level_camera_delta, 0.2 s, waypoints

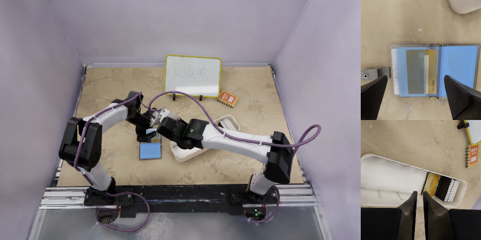R 36 782 388, -6 74 67, 60 -50 62, 10. L -136 905 445, 57 82 0, 5 -3 -100, 88. Camera 957, 1 87 49, 100 -1 0

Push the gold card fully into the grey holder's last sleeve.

R544518500481508499499 L499498501501500501501
